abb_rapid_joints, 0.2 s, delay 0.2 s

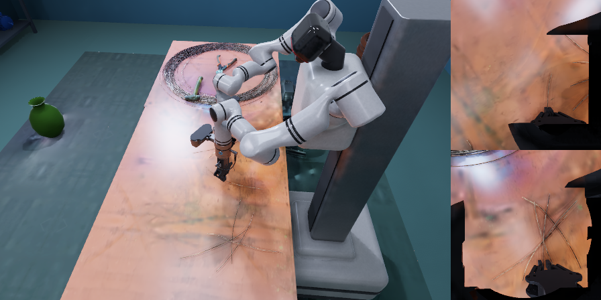R joints 54 120 -114 -63 -142 -90 330, 317 -74 22, 0 -1 -100, -98 19 0, 12. L joints -54 -114 123 68 134 87 -204, 310 83 22, 0 0 -100, -51 -86 0, 1. Camera 244 816 930, 6 -70 -71, -100 -8 0
T_ROB_R: MoveAbsJ [54.3,119.8,-113.7,-63.3,-141.9,-90.0,329.5], vmax, fine, tool0;
T_ROB_R: g_MoveTo 12.3;
T_ROB_L: MoveAbsJ [-54.0,-113.7,123.3,68.0,134.5,87.5,-204.2], vmax, fine, tool0;
T_ROB_L: g_MoveTo 1.3;

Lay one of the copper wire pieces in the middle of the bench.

T_ROB_R: MoveAbsJ [55.2,118.1,-118.8,-61.8,-137.7,-86.2,331.4], vmax, fine, tool0;
T_ROB_R: g_MoveTo 11.7;
T_ROB_L: MoveAbsJ [-53.7,-114.4,124.0,65.5,134.8,85.2,-203.1], vmax, fine, tool0;
T_ROB_L: g_MoveTo 0.0;
